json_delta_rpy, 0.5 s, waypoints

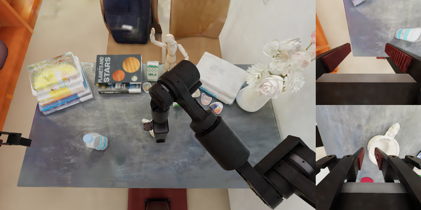R 416 -10 89, -5 -1 -100, 100 8 -5, 29. L 367 465 211, -3 -1 -100, 0 -100 1, 86. Camera 303 1 764, 33 -1 -94, -1 -100 1

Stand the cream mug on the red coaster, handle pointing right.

{"right": {"position": {"x": -2.8, "y": -1.4, "z": -16.8}, "rotation": {"roll": -0.2, "pitch": 0.2, "yaw": 0.0}, "grip": 0.00}, "left": {"rotation": {"roll": 0.0, "pitch": 0.1, "yaw": 0.1}}}
